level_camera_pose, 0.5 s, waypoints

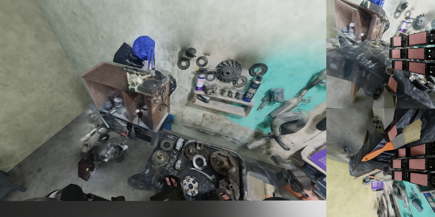R 303 890 117, -16 90 40, 68 -19 71, 34, tips -26 92 160, -27 137 164, -40 145 130, -37 164 104. L 46 894 214, 59 81 6, -39 35 -85, 28, tips -21 -99 155, -31 -130 148, -41 -145 121, -39 -162 93. Base. Camera 927, 0 71 71, 100 0 0
R576723279484590540568481571034t500500500i500500500m500500500r500500500 L511724303559581506461535415028t500500500i500500500m500500500r500500500 B500500500

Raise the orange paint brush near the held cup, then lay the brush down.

R576724279484590540568481571033 L511726303559581506461535415027i500499500
